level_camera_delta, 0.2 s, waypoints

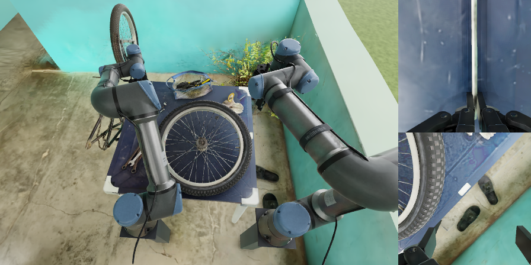R 308 777 636, 0 100 0, 77 0 64, 88. L -356 1030 950, -1 100 -8, -100 0 9, 6. Camera 1049, 0 85 53, 100 1 0

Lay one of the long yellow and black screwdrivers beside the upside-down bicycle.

R500500500500500500499 L500503499500500500494
